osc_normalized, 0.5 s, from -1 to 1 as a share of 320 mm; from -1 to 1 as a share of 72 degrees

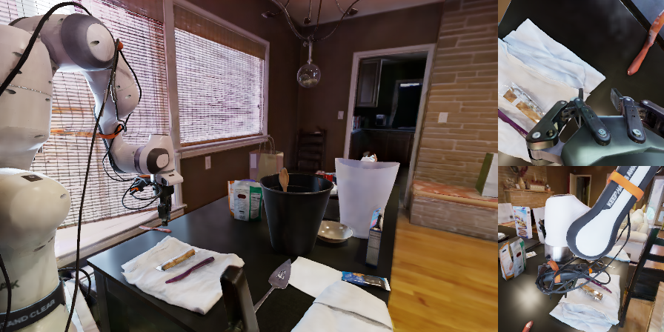R 425 267 106, 1 3 -100, 62 78 3, 51. Camera 12 -601 533, 70 68 -22, 70 -71 1

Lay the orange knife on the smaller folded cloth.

[0.049, 0.304, -0.103, 0.000, -0.004, -0.217, -0.16]
